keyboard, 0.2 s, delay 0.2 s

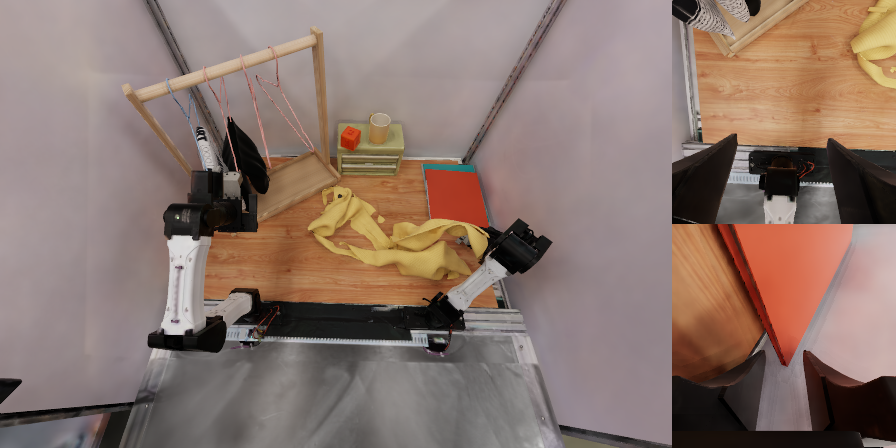R 601 939 518, 7 44 90, 27 -88 40, 39. L -282 655 393, 1 80 60, 100 0 -3, 87. Camera 954, -1 86 51, 100 1 0

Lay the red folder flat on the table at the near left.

R> d1 r1 w7
